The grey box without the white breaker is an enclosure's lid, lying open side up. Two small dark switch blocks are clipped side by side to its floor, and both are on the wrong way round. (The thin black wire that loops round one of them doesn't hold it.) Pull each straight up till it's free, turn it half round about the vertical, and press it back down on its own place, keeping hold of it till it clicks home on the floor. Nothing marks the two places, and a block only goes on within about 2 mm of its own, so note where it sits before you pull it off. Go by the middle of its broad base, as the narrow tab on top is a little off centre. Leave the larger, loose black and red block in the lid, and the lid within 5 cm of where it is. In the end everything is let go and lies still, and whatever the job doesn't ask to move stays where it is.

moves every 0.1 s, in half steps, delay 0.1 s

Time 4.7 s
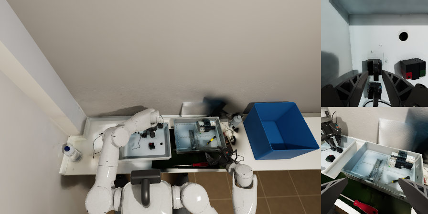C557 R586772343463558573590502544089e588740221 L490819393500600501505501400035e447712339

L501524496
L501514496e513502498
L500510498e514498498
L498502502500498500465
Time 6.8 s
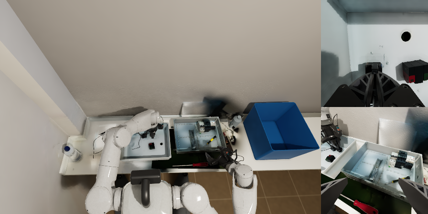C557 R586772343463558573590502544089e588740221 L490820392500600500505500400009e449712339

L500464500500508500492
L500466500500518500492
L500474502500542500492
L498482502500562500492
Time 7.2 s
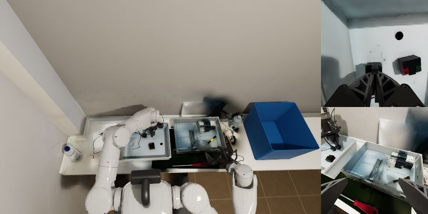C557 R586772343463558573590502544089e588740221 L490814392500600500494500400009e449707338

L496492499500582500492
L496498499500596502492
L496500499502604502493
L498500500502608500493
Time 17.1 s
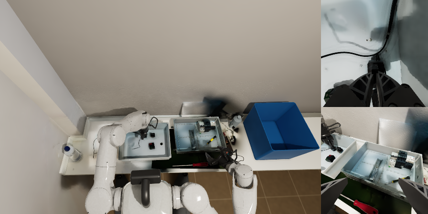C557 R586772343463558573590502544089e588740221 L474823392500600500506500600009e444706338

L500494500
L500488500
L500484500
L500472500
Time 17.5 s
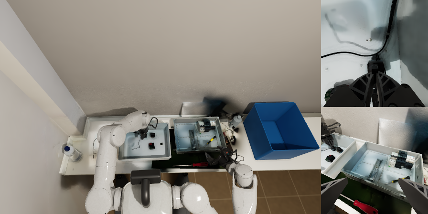C557 R586772343463558573590502544089e588740221 L474822391500600500507500600009e444705338

L500464500
L502462500500490500492
L502464502500482500492e504474490
L502472500500462500492
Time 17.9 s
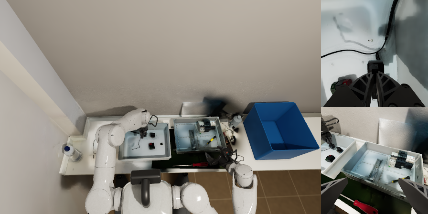C557 R586772343463558573590502544089e588740221 L474816391500600500502500600009e443701337

L500480502500444500492
L504490501500436498492
L502494500500430498492
L505500497498428498492
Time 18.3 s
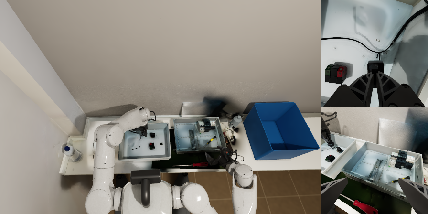C557 R586772343463558573590502544089e588740221 L474813392499600501460499592009e442699336

L505502495498426498492
L505500497498424498492e521492496
L503500496498424500492e538484492
L497496504502414502492
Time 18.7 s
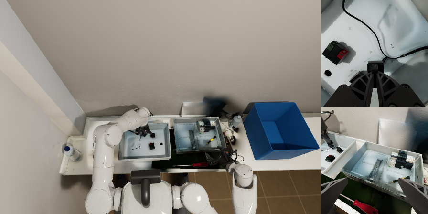C557 R586772343463558573590502544089e588740221 L474813391501600499418501557009e441700336

L500496502502404502492
L498496500500390502492
L498496498498376502492
L498496498498364502492
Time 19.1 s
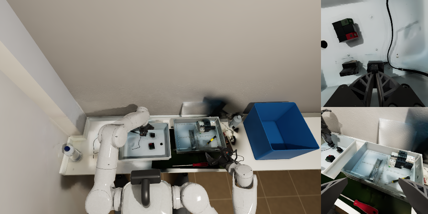C557 R586772343463558573590502544089e588740221 L475813392501600501400501501009e447698335

L499496494496358499492e479506506
L502498490496360499492e466512508
L506504487495376495492
L509514494497402495492
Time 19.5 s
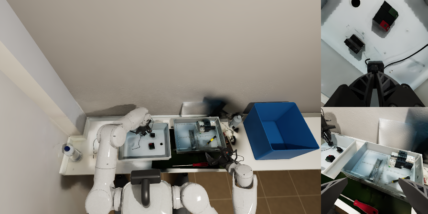C557 R586772343463558573590502544089e588740221 L474813392498600501441500419009e446699336

L504520499500418498492
L506526499500446498492
L504528499498468498492
L502524500500484498492
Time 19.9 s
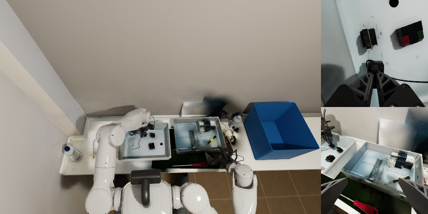C557 R586772343463558573590502544089e588740221 L474817392499600500489500401009e444702337

L502518500
L504510499
L504506501
L504502503
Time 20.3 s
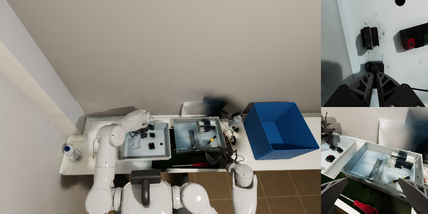C557 R586772343463558573590502544089e588740221 L474820391500600500494500400009e443704338

hold
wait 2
L502502500
L500504498
L499504496
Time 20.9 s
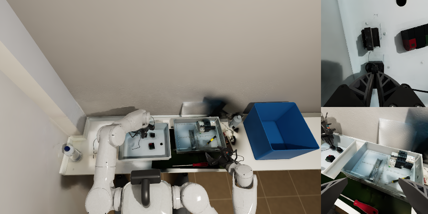C557 R586772343463558573590502544089e588740221 L474820392500600500494500400009e443705338

L499504496
L498504498
L500506500
L500506500
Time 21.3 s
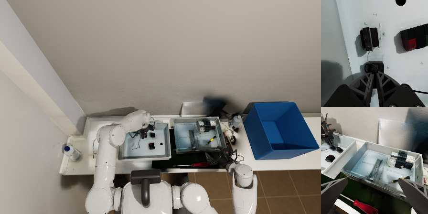C557 R586772343463558573590502544089e588740221 L474821391500600500494500400009e443705338

L498506500
L498506498
L498508498
L499508496e512502500
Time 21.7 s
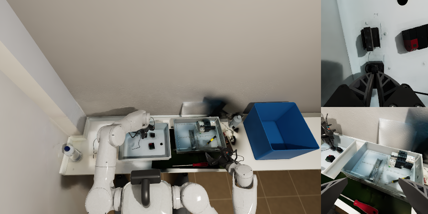C557 R586772343463558573590502544089e588740221 L474822392500600501494501400009e443705338

L499510496e514500498
L499508496
L499506496
L499508496
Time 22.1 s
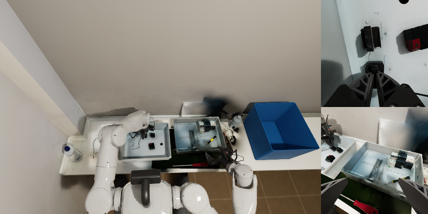C557 R586772343463558573590502544089e588740221 L474823392500600501494501400009e445706338

L499508496
L499508496
L500500500
hold
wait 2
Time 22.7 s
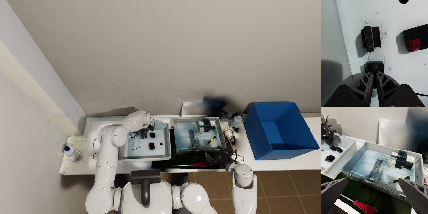C557 R586772343463558573590502544089e588740221 L474823392500600500494500400009e445706338

hold
L500502500500500500526
L500502500500500500526
L500500500500500500519
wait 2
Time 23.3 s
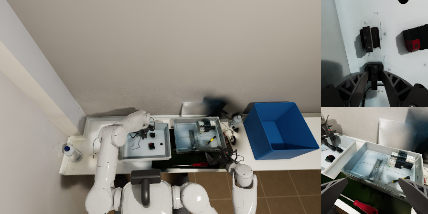C557 R586772343463558573590502544089e588740221 L475823391500600500494500400033e445706338

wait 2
L498490500
L500482500
L500462502
L500444500
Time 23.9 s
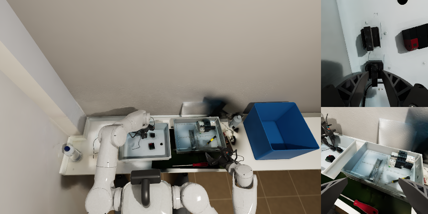C557 R586772343463558573590502544089e588740221 L474821391500600500494500400033e445704338

L502424502
L502412502
L501416504
L501426504
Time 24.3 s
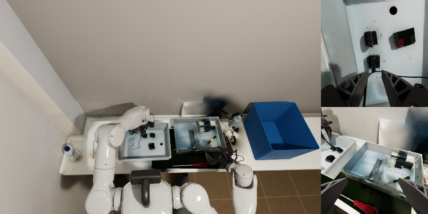C557 R586772343463558573590502544089e588740221 L474807391500600500494500400033e444695334

L502450502e484474487
L502466502e485484493
L500484498
L500494498
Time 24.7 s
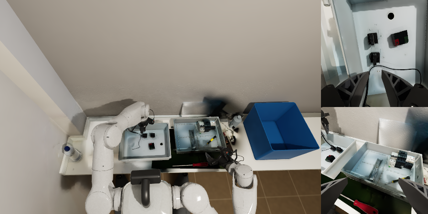C557 R586772343463558573590502544089e588740221 L474798392500600500494500400033e442691332

hold
hold
hold
hold
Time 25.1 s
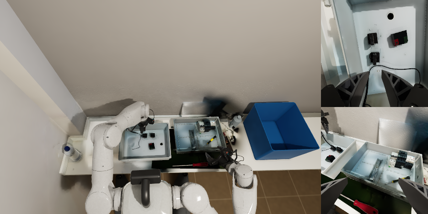C557 R586772343463558573590502544089e588740221 L474797392500600500494500400033e442690332

hold
hold
hold
hold
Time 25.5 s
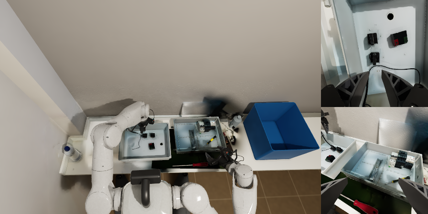C557 R586772343463558573590502544089e588740221 L474797392500600500494500400033e442690332

hold
hold
hold
hold
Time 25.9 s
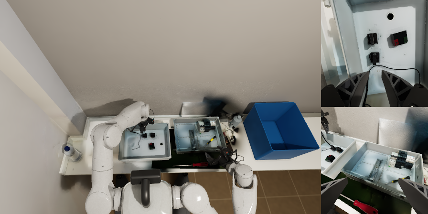C557 R586772343463558573590502544089e588740221 L474797392500600500494500400033e442690332

done
